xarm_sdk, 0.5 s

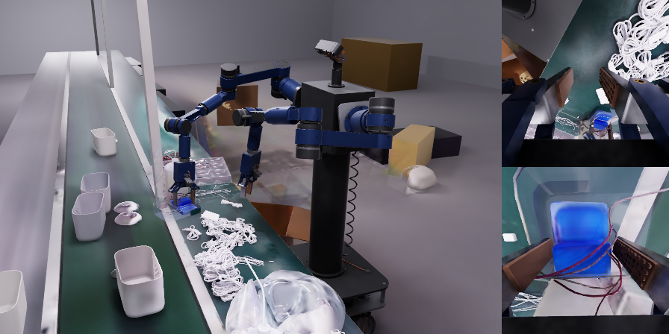R 589 -104 32, 9 14 -99, 95 29 13, 73. L 368 57 113, 10 -13 -99, 77 64 0, 36. Camera 938 1677 851, -32 -88 -34, -94 34 0
right.set_servo_cartesian([589.0, -104.4, 31.6, 172.7, -6.2, 107.6])
right.set_gripper_position(825)
left.set_servo_cartesian([367.8, 56.9, 113.3, -179.9, 9.4, 130.1])
left.set_gripper_position(410)

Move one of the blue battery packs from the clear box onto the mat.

right.set_servo_cartesian([573.3, -98.7, 74.7, 173.1, -6.2, 105.5])
right.set_gripper_position(763)
left.set_servo_cartesian([367.7, 57.0, 113.2, -180.0, 9.4, 130.1])
left.set_gripper_position(401)
